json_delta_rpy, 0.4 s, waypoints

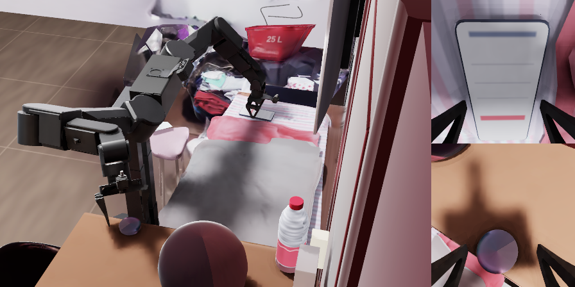R 243 -683 515, 31 -57 -76, -87 -49 1, 84. L 382 589 17, -2 -1 -100, -13 -99 1, 89. Base. Camera 666 -1577 1478, -17 78 -61, 98 22 0

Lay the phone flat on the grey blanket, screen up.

{"right": {"position": {"x": -1.2, "y": -2.4, "z": -8.4}, "grip": 0.83}, "left": {"position": {"x": 2.8, "y": -0.3, "z": -4.5}, "grip": 0.88}}
